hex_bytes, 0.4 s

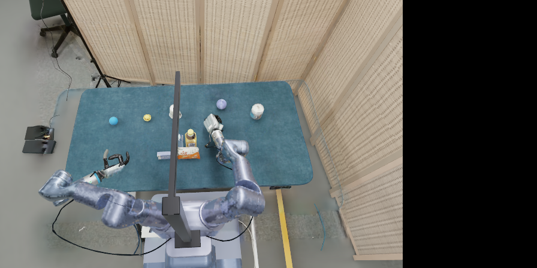R 94 1278 717, 23 95 20, -67 0 74, 94, tips -41 77 128, -47 157 129, -50 72 89, -62 74 75, -78 69 66. L -411 1133 482, -7 10 99, 94 34 3, 83, tips -18 72 134, -8 142 154, 16 64 116, 31 67 102, 47 63 92. Camera 1322, 0 89 46, 100 0 0

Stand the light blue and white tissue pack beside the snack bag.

82F800881800800800012800800800800800800800800800800800800800800800800800800800800800273800800800800800800800800800800800800800800800
